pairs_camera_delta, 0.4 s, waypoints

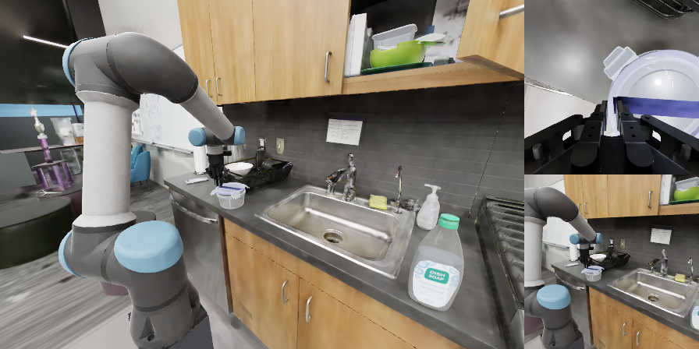R -222 43 981, 3 95 30, 94 8 -33, 11. Camera 568, -3 -95 -31

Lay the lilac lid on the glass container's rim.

position x=+2 y=+10 z=+5 rotation rx=-0.1 ry=+0.1 rz=+0.0 grip=-11
